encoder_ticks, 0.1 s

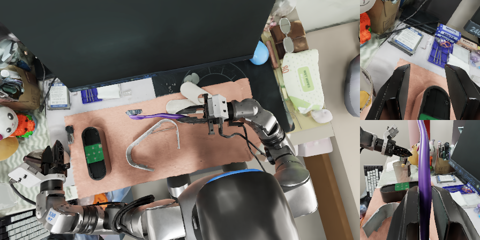R joints -26 -21 12 -36 38 40 42, 214 53 221, 12 99 1, 99 -12 -6, 12. L joints -3 48 73 -9 -25 78 -44, 214 417 165, 90 8 -42, 24 -91 33, 35. Camera 162 64 743, 8 -2 -100, -22 -98 0
1747,1811,2185,1640,2480,2503,2520,12,2014,2591,2875,1941,1763,2932,1548,35

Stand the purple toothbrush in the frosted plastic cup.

1747,1811,2185,1640,2480,2503,2520,0,1977,2502,2828,1853,1627,2931,1527,36
